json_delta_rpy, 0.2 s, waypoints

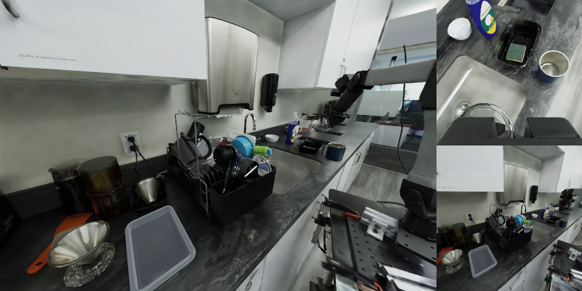R 324 -283 248, 40 -49 -78, -86 -49 -13, 6. Camera 126 618 410, 74 -57 -35, -61 -79 -1

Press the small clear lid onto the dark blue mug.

{"arm": {"position": {"x": -26.8, "y": -33.7, "z": -22.0}, "rotation": {"roll": 1.0, "pitch": 2.3, "yaw": -6.2}, "grip": 0.00}}
